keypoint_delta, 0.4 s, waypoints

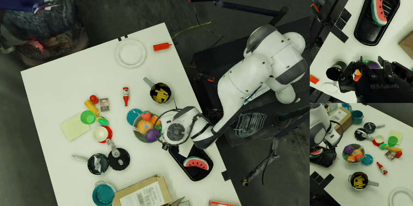R 75 1307 107, -1 100 2, -46 2 -89, 61. Camera 1452, 0 98 21, 100 0 0

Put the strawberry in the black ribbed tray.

R408482596536501470469498517
